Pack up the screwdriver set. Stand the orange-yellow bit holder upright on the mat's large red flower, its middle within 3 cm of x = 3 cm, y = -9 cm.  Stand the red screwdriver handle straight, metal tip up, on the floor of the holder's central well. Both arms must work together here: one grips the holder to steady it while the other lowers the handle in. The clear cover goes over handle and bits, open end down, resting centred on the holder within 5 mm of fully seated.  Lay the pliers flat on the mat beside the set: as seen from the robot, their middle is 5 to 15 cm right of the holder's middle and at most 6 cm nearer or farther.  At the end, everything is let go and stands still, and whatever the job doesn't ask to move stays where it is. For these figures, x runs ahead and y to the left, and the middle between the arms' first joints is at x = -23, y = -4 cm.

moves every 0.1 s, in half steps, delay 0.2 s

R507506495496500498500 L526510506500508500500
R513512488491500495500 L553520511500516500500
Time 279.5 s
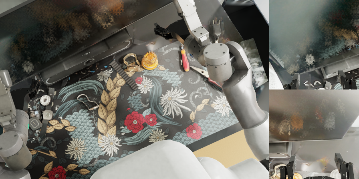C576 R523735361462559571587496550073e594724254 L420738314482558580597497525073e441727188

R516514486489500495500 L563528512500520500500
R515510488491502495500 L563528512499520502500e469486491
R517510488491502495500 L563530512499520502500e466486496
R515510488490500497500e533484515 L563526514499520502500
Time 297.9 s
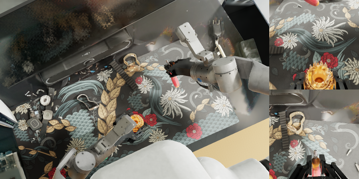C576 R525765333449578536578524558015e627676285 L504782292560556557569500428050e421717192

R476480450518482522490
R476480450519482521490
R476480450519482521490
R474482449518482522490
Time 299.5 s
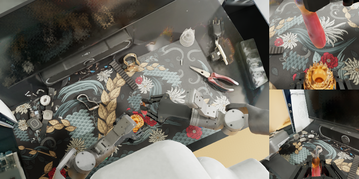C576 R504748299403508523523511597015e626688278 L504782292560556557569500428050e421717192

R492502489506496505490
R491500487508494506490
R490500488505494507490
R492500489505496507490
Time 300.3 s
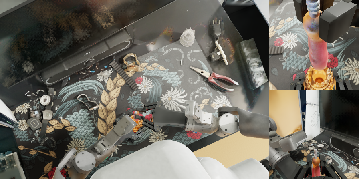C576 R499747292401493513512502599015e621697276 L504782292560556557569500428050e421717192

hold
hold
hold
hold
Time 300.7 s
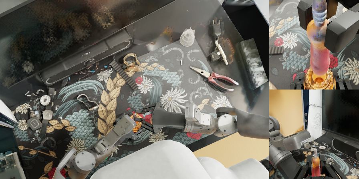C576 R499747291401491511511500599015e620698276 L504782292560556557569500428050e421717192

R498524504
R498550504501500498490
R498538499
R499532497
R501538498
R501540498499500497490
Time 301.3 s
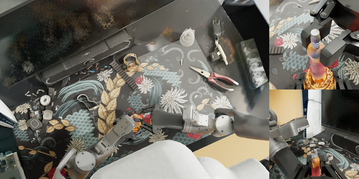C576 R498753291401492511511500599015e618702275 L504782292560556557569500428050e421717192

R500522500
R498516499e494514486
R498520499e493516483
R502522501
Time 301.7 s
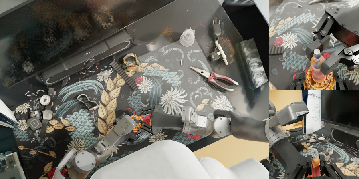C576 R498760291401492511511500599015e615705274 L504782292560556557569500428050e421717192

R502518501
R500516500
R498514499
R500514500
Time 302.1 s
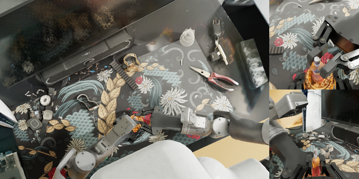C576 R498764291401492511511500599015e613708272 L504782292560556557569500428050e421717192

R500512500
R500506500e501504489
Re504502488
hold
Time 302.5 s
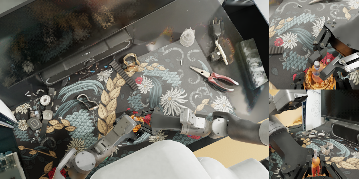C576 R498766291401492511511500599015e612710271 L504782292560556557569500428050e421717192

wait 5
R499502497
R499506497
R501506498
hold
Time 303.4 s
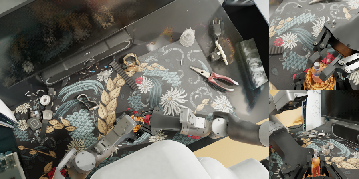C576 R498766291401492511511500599015e612710270 L504782292560556557569500428050e421717192

hold
hold
R501500498501500498540
R501500498501500498540
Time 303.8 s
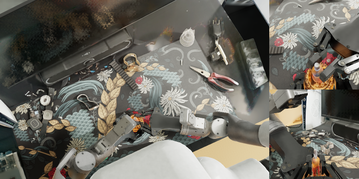C576 R498767291401493511511500599015e611710270 L504782292560556557569500428050e421717192

R502500501500500500540
R502500501500500500529
R525490499501500498515
R550480499499502497506
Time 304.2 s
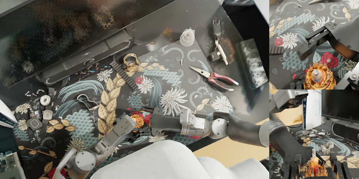C576 R499767291401493511511500599059e612710270 L504782292560556557569500428050e421717192

R558490518496510494500e539466484
R552502540494518490500e534472481
R546508550492522489500
R543510553490522488500
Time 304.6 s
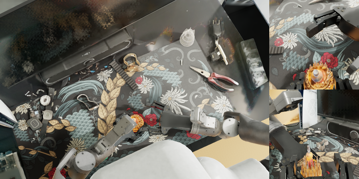C576 R506764292401495514514500599069e617705269 L504782292560556557569500428050e421717192

R541510552491522487500
R542510555491522487500
R540510554491522487500
R540510554493522487500
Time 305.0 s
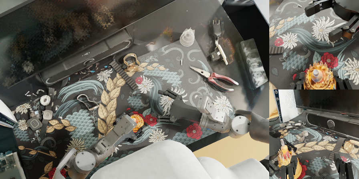C576 R516767305406506533533505594069e623699268 L504782292560556557569500428050e421717192

R541508552493522487500e516478495
R543510553491522487500
R542508555491522487500
R540508554493522487500
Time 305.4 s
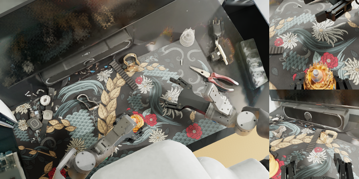C576 R525769317414518547549507587069e626694268 L504782292560556557569500428050e421717192

R540508554493522487500
R540510554493522487500
R540508554493522487500
R540508554492522489500
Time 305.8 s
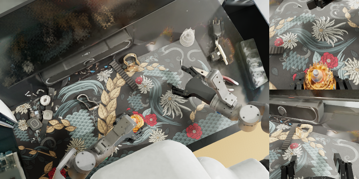C576 R534772329425529559564507577069e628690269 L504782292560556557569500428050e421717192

R538506558493522487500
R538506558493522487500
R534502553494520490500
R529502544494516490500
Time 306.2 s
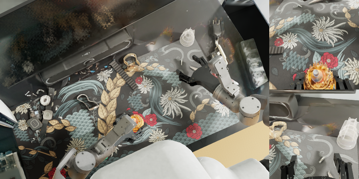C576 R541774339437538568575505566069e629688271 L504782292560556557569500428050e421717192

R522500536496514491500
R511498522500508496500
R507498517499506497500
R512502520497506496500
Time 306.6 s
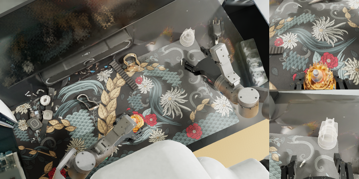C576 R548776348450546573583502555069e629686272 L504782292560556557569500428050e421717192

R511500522499506497500
R512500517499506497500
R509500513497506496500
R507500513499504497500
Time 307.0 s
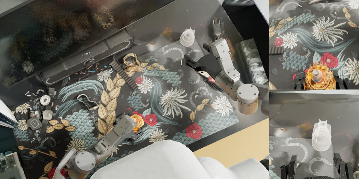C576 R550776352454548575586501552069e629686273 L504782292560556557569500428050e421717192

R508498515499504497500e499506493
R511500514499506497500
R504500506
hold
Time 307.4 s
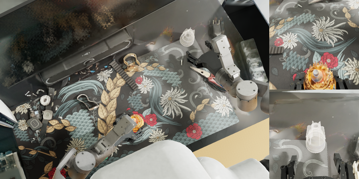C576 R552776355458550576587500549069e629687272 L504782292560556557569500428050e421717192

hold
hold
hold
R495508511 L498498499501500498517
R489516521 L499498497501500498517
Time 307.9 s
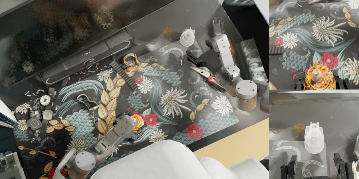C576 R552776355459550576588500548069e628688272 L504782292560556557569500428050e421717192

R485516529 L499498497501500498514
R485516529 L505488503
R485516526 L488480483509486491500
R485516526 L473470461514474485500
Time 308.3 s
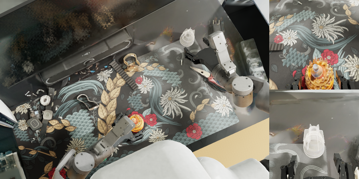C576 R551780359459550576588499548069e626692272 L503784291559557557569500428065e421716190

R486516524 L474472444512476486500
R486512522 L482472455510482489500
R489510517 L489472465507488490500
R493506510 L496478482505494494500
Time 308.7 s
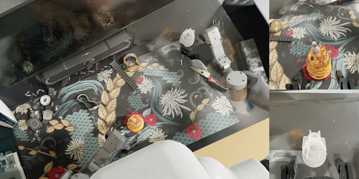C576 R548783363459550576588499547069e623697273 L497780285553549569579501438066e419712181

R495506506 L497480487505494496500
R494506508 L496476489505494494500
R494504508 L498478486505496494500
R495504506 L497480492505496496500
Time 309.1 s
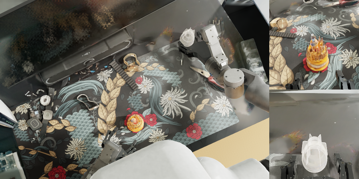C576 R547784366459550576588499547069e620699274 L494778279550545574583500444066e418708175

R495504504 L499480493505496496500
R495504504 L499478493505496496500
R495504504 L499480493505496496500
R495504504 L501480494505496496500
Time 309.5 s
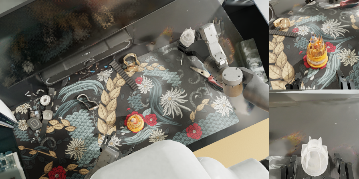C576 R546785368459550576588499547069e619701274 L493776277548543576584500446066e417705172

R496502503 L502484496
L504486502
L504486506
L504486506
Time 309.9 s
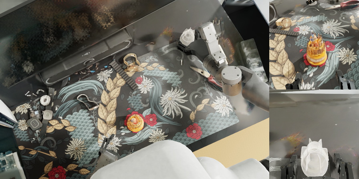C576 R546786368459550576588499547069e618701275 L492775275547542577585500448066e417704171

L504486506
L503490504
L504494502
hold
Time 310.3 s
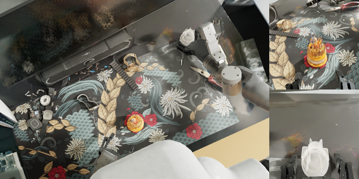C576 R545786368459550576588499548069e618701275 L492774275547541578586500448066e417704171

hold
hold
R500500500498500499460
R500500500498500499460
R499498502500500500460
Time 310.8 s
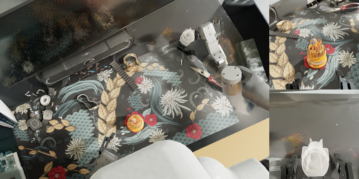C576 R545786368459550576588499548063e618701275 L492774275547541578586500448066e417704171

R500500500500500500460
R500500500500500500460
R502500501500500500460
R500472500
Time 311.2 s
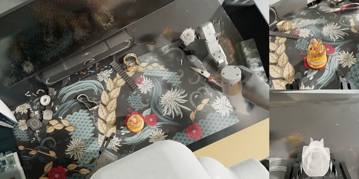C576 R545786368459551576588499548049e618701275 L493774275547541578586500448066e417704171

R499444497
R488438483500494500490
R479448467500490500490
R473466452500488500490
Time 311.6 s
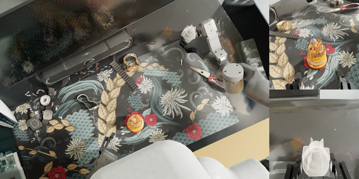C576 R545779368459550576588500548049e621697275 L493774275547541578586500448066e417704171

R468478443500486500490
R466484440500484500490
R466486440498484499490
R466486440498486499490
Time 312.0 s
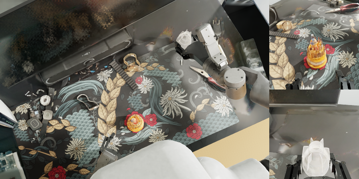C576 R539771358452550572583499556049e626691275 L493774275547541578586500448066e417704171

R466486440500486500490
R466488440499484502490
R466488440497484501490
R466486440498486499490
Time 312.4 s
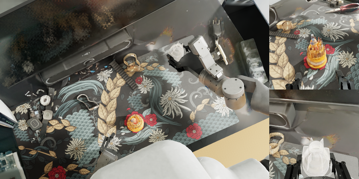C576 R531768347444550566576500565049e628687274 L493774275547541578586500448066e417704171

R466486438500486500490e505496489
R466486438500484500490
R466488440498484499490
R466486440498484499490
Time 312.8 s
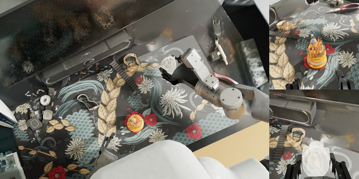C576 R524765335437550560569500573049e629686274 L493774275547541578586500448066e417704171

R464486439499486502490
R464486439499486502490
R466486440498486499490
R466484440500484500490
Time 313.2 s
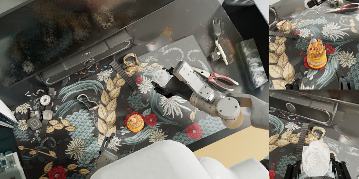C576 R517762323431550552560500580049e629685273 L493774275547541578586500448066e417704171

R466484440500484500490
R466486440498486499490
R464484439499486502490
R463488441499488502490
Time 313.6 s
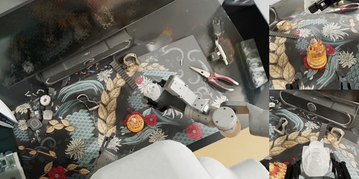C576 R511759312426550545552499585049e629685273 L493774275547541578586500448066e417704171

R464492439498490499490
R478494464
R481500468
R480506465
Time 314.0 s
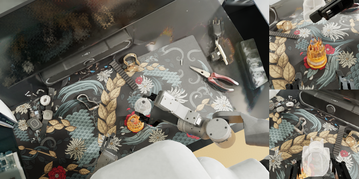C576 R503757299423551538544500590049e628689271 L493774275547541578586500448066e417704171

R478504460
R487502478
R495512488
R498520495
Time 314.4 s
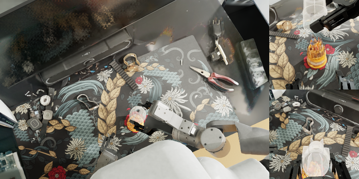C576 R500757294423550538544499590049e627693269 L493774275547541578586500448066e417704171

R498522495e495514484
R498516495e497512485
R499516497
R499516497
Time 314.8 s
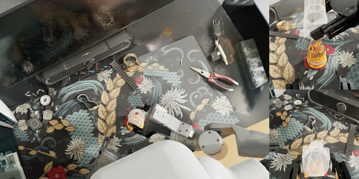C576 R499760292422550538544500590049e625696267 L493774275547541578586500448066e417704171

R497514496
R498514495
R499508497
hold
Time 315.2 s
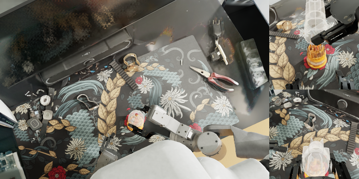C576 R499763292423551538544500590049e625697266 L493774275547541578586500448066e417704171

hold
hold
R498518499
R496534498
R498536499
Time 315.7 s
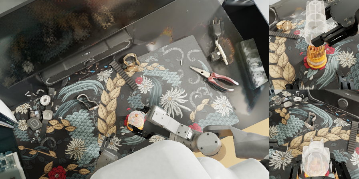C576 R498764292422551538544500590049e624698265 L493774275547541578586500448066e417704171

R498520499
R500516500
R500516500
R500518500
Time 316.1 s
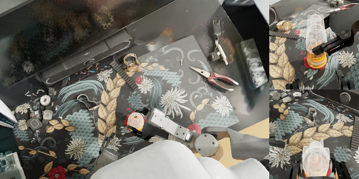C576 R498770291423551538544500590049e623701264 L493774275547541578586500448066e417704171

R497514501
R499514502
R500514500
R500514500
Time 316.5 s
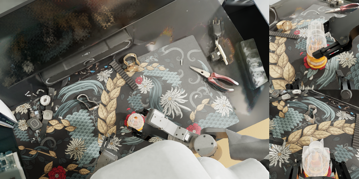C576 R498773291423551538544500590049e622702264 L493774275547541578586500448066e417704171

R498508499
hold
hold
hold
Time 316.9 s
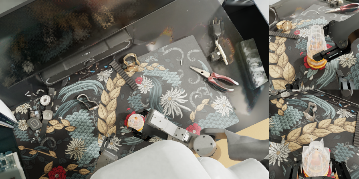C576 R498776291423551538544500590049e621703263 L493773275547541578586500448066e417704171

hold
R500500500501500498515
R502500501501500498515
R502498501500502500513
hold
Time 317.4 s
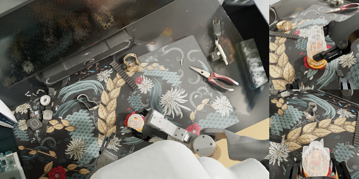C576 R498776291423551538544499590050e621703263 L493773275547541578586500448066e417704171

R524484488
R548470477
R561470477
R564474485497500496500
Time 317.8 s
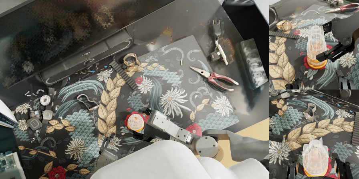C576 R500774291423550539545499590062e622702263 L493773275547541578586500448066e417704171

R565490509496500494500
R564502528497500492500
R564506537496500489500
R562506536496500491500
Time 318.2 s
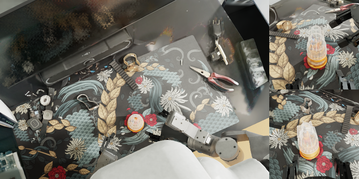C576 R514769290424553538545500589062e630687267 L493773275547541578586500448066e417704171

R561504538497502492500
R566508538498502490500
R564508537496500489500
R564508537496500489500
